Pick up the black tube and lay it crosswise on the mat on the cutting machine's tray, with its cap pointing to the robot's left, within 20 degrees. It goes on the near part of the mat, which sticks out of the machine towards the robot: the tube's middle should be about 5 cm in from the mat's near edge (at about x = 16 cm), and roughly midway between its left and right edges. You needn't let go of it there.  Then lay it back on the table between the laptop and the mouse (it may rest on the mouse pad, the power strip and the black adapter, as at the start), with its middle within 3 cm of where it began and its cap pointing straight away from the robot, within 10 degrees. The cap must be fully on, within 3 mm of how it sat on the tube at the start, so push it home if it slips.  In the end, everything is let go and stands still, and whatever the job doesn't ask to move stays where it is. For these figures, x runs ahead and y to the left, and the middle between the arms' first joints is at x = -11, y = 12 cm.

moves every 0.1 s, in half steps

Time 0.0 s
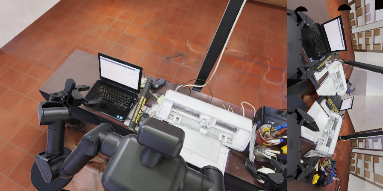C559 R632722296502559580600500497108e578735214 L429725389560557556568500427108e395730285

L501500502e498498501
L502496505502506504500e490492507
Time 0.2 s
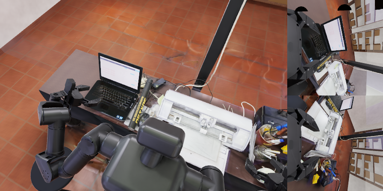C559 R632722296502559580600500497108e578735214 L429725390560557556568500426108e395729286

L505494511503512507500e480484515
L508492518503516512500e471474524
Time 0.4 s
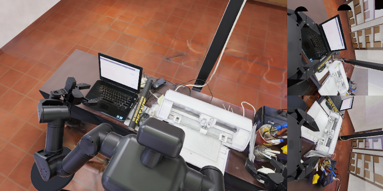C559 R632722296502559580600500497108e578735214 L430724391561558554564504423108e392727288

L512492523505520515500e464466533
L518490525506526519500e459456540
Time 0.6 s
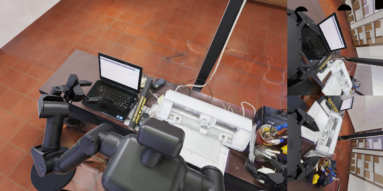C559 R632722296502559580600500497108e578735214 L431723393561560551559508420108e390725290

L521492528504532520500e456448550
L529494531503536523500e455440561
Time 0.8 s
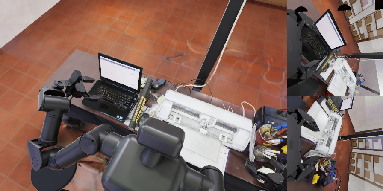C559 R632722296502559580600500497108e578735214 L433721396562563546549514414108e385720295

L536498532504540524500e458432569
L544504531505544526500e463426575
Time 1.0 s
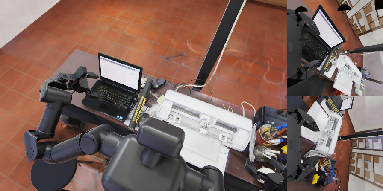C559 R632722296502559580600500497108e578735214 L438720400563569536530521407108e380711304

L548510529503548527500e472422585
L554518524501552528500e482420593
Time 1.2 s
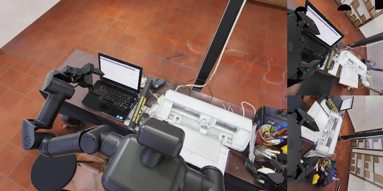C559 R632722296502559580600500497108e578735214 L442721402562573529516524404108e378705311

L559526520500554530500e496418600
L563534514498556531500e509420605
